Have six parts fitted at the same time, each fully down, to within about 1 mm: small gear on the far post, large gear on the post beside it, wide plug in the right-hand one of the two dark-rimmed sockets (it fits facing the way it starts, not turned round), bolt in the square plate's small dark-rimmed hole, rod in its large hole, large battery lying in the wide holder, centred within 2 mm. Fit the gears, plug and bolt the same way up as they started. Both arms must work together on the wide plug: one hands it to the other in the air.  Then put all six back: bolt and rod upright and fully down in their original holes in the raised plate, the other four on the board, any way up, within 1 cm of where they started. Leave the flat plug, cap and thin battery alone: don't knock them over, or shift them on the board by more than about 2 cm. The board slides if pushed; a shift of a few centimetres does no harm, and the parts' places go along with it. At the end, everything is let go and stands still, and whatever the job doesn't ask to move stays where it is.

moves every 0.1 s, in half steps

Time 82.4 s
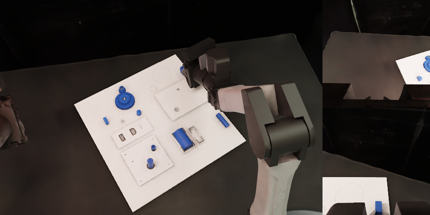C560 R519691400451541577584499554009 L419644326482566573597501523027

R500500500500500500491 L500500500500500500507
R498500500500500500491
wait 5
R498476500504500501491
R498454500506500501491
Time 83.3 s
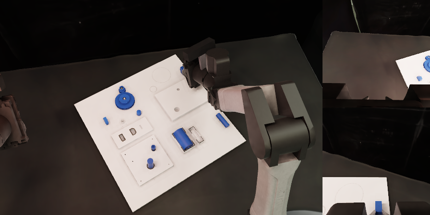C560 R519691399451541577584499554009 L419644326482566573597501523029

R494404501514500503491
R488352505521500507491
R467352465524502510491 L515490506499498498500
R449374424522506510491 L530480512
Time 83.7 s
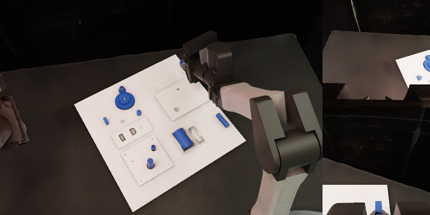C560 R517678396451537579585498553009 L420645326482567572597501523029

R436418383514506510491 L568482527491494494500
R434454373508510510491 L599484541488490491500
R443466379508514510491 L624498549481484487500
R450464385512518511491 L630506550479478487500
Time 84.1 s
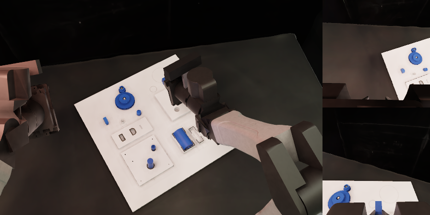C560 R503673373449532580584499554009 L439645330486577563598500522029

R451462387513520514491 L633512555481474487500
R453468388511522513491 L635514556481472485500
R457478391509522513491 L637522556481472485500
R460484393509524513491 L638530559481474483500
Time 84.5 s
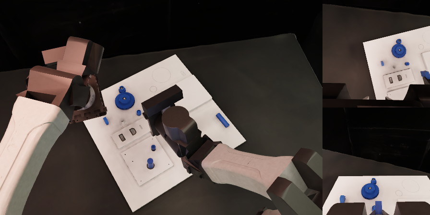C560 R490672351450527582585499552009 L462649337486587547596500530029

R473502415508524510491 L637548556481476483500
R484518432506524508491 L634562551481476483500
R503524470503522503491 L604582530481480485500
R515534491499518496491 L578596511481482487500
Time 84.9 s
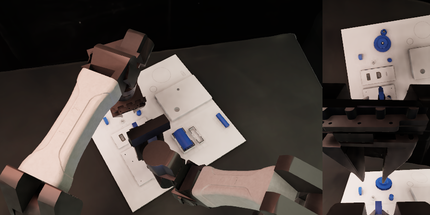C560 R484675340454524586588500547009 L480661344486593534592500538029

R521518505499514498491 L549574493485488492500
R513502505500508500491 L532554485491492496500
R506494501 L522536485492496498500
R504494501 L515524487494498499500
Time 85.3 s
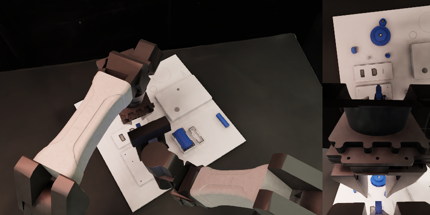C560 R486677340458525587590499543009 L484668342486595529591500542029

R504494501 L512512495
R502494500 L510512494
R502494500 L510512494
R502494500 L510512494
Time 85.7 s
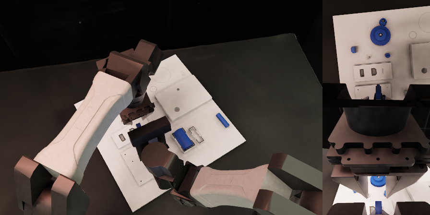C560 R486677340459525588590499543009 L485668342486595529590500543029

R502494500 L509512496
R502494500 L507510498
R502494500 L504510499
R502496500 L502508500
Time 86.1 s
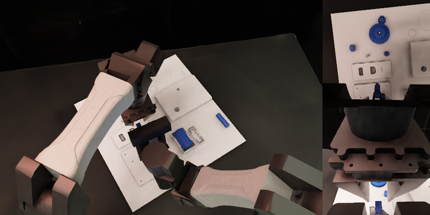C560 R486676340459525588590499543009 L485669342487595529590500543029

L500508500
L500504500
hold
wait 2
L499504504502500499500
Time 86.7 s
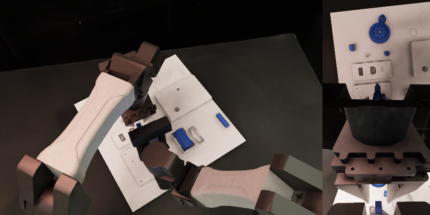C560 R486676340459525588590499543009 L486670342487595528590500543029

L499510506505500497500
L495526505500500498500
L491532502496500501500
L491518502
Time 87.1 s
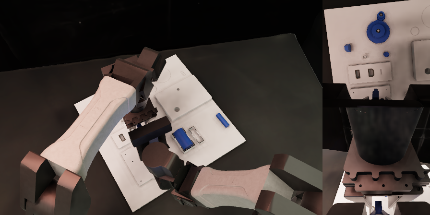C560 R486676340459525588590499543009 L486675342487595528590499543029

L491514504
L491510504
L491506504
L491502504
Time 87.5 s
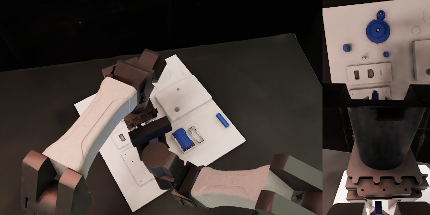C560 R486676340459525588590499543009 L486676342487595528590500543029

L491500502
L491500502
L491500502
L493502502
L494500501
L496500501
L496500501
L495500503
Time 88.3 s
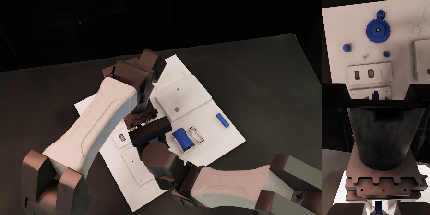C560 R486676340459525588590499543009 L486676342487595527591500542029

L495500503
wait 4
L500498500
L498498501499500498500
hold
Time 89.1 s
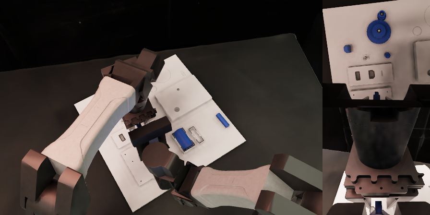C560 R486676340459525588590499543009 L485676343488595527591500542029

hold
hold
hold
hold
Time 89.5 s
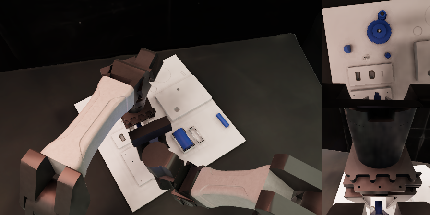C560 R486676340459525588590499543009 L485677343488596527591500542029

hold
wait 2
L500496502502500500471
L500496502502500500471
L500496502502500500486
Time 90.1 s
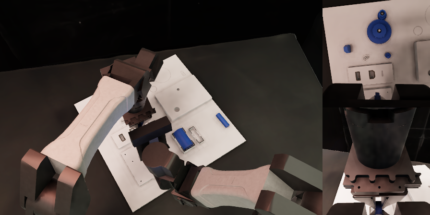C560 R486676340459525588590499543009 L485677343488596526591500542009

L500496502502498500492
L500496502502498500492
L500496502502498500492
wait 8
R498500500500500500521
R498500500500500500521
R500500500500500500519
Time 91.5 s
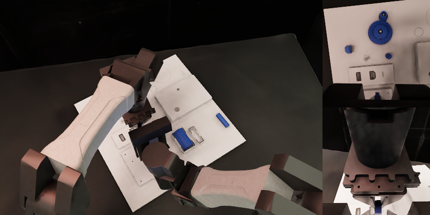C560 R486676340459525588590499543031 L485677343487595527590500543009

hold
L504498499
L504498499
R508492483501500502500 L504500499
R516486469 L504500499
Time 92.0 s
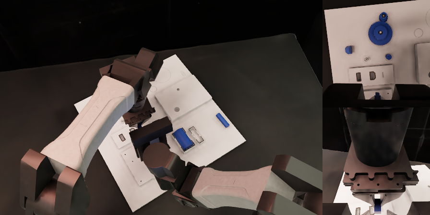C560 R487676339458524588590499543030 L485676343487595527590500543009

R538468454498502501500 L503500497
R559456451492506498500 L503500497
R584408494484514500500 L496490509501500496492
R594364535479518503500 L487480519503496495492
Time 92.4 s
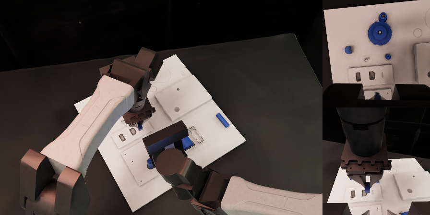C560 R501671333464537586591494541030 L485675344488595528590499544009

R598342569478520507500 L471512528499490496492
R592334578479516511500 L454554528494484499492
R599380574472508504500 L461576517490486500492
R603420575466504496500 L473588500485488501492
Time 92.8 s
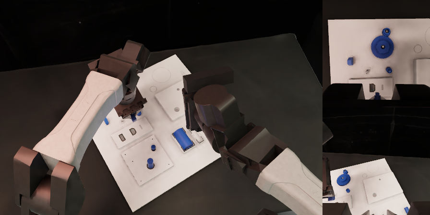C560 R524649345480552583597499523030 L480677350488595530587495550009

R589448567470496495500 L487580485483494502492
R574462561475492494500 L496564484485496502492
R546482540483488496500 L495550486487498503492
R528496529486488497500 L495544488489498503492
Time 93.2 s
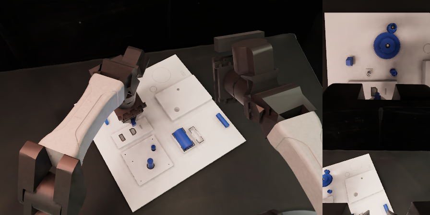C560 R538645354485565575598500520030 L479683349488596527586497551009

R509500515492490498500 L495540488489498503492
R501494513497492497500 L495536488491498502492
R498486510 L495532488491498502492
R500484510 L495532488491498502492
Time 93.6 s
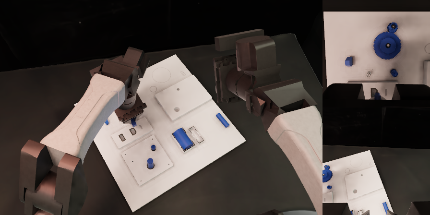C560 R539647354483567572597500523030 L480683349488596526586497551009

R500486510 L495532488491498502492
R502486511 L495530488491498502492
R502488509 L496522493493500502492
R503494505 L497510497
